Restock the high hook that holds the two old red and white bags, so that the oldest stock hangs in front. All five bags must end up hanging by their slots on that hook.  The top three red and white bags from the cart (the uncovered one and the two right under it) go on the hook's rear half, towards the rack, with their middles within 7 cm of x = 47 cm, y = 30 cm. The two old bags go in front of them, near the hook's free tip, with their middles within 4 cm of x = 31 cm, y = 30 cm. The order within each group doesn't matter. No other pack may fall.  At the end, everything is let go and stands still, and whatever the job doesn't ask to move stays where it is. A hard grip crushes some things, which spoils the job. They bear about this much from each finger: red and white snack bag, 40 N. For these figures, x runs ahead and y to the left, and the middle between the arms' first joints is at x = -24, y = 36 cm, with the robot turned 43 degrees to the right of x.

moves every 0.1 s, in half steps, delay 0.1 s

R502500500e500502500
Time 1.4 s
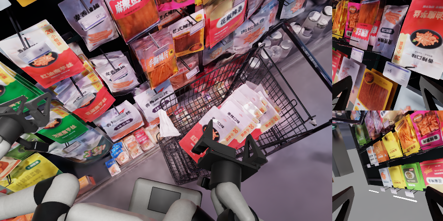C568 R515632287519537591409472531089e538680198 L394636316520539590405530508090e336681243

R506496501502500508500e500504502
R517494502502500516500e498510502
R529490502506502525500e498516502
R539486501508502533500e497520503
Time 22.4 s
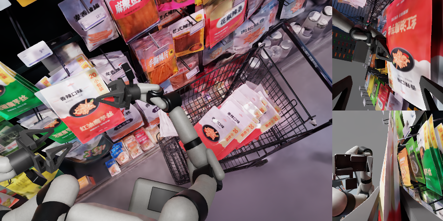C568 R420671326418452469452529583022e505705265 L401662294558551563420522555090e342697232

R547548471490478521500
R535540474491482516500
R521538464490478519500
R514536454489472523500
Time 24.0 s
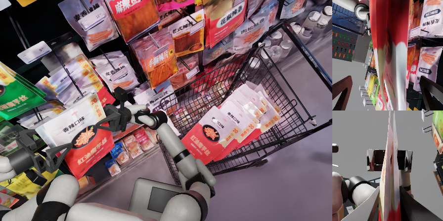C568 R416676306448428454421520558022e499713259 L401662294558551563420522555090e342697232

R487492489496496501500
R487490489
R487488489
R487488489
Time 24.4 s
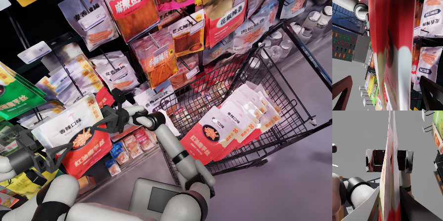C568 R415675304448428454421520558022e499714259 L401662294558551563420522555090e342697232

R492492492
R495494495
R495496497
R495496497
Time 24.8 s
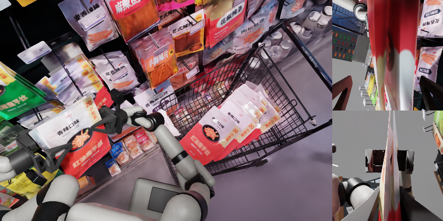C568 R414674303448428454421520558022e499714258 L401662294558551563420522555090e342697232

R495496497
R495496497
R498496498
hold
hold
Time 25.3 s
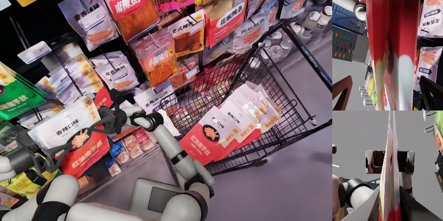C568 R413673303449427454421520557022e499714258 L401662294558551563420522555090e342697232

hold
L500500500500500500494
L500500500500500500494
L500500500500500500488
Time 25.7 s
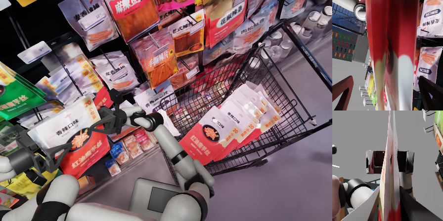C568 R413673303449427454420520557022e499714258 L401662294558551563420522555085e342697232

L500500500500500500488
L500500500500500500488
L500500500500500500488
L500500500500500500488
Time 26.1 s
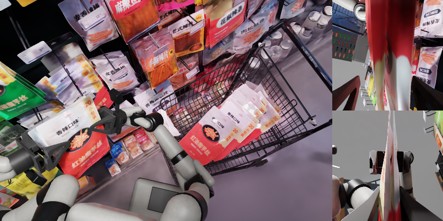C568 R413673303449427454420520557022e498714258 L401662294558551563420522555069e342697232

L500500500500500500488
L500500500500502500488
L500500500500502500488
L502500500500500500488
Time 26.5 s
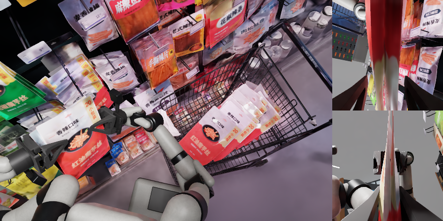C568 R413673303449427455420520557022e498714258 L401662294558551563420522555046e342697232

L502500500500500502488
L502502500500500502488
L502502500500502500488
L502500500500500500488
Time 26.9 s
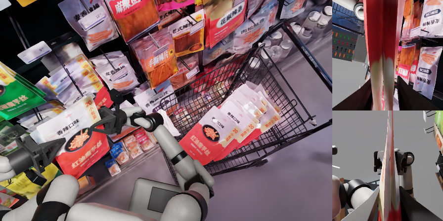C568 R413673303449427455420520557022e498714258 L401662294558551563420523555027e342697232

L500502500500500502488
L500502500500500502490
L498502500500500500491
L498500500500500500493
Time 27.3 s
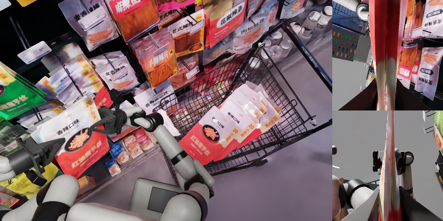C568 R413673303449427455420521557022e498714258 L402662293559551562421523556019e342697232

L498500500500498502494
L498500502500498502494
L498500502500500500504
hold
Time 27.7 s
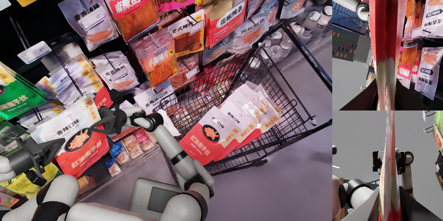C568 R413673303449427455420521557022e498714258 L402662293559551563420523556018e342697232

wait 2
R500500500500498500529
R500500498500498500529
R500500500498500500519
L502496498
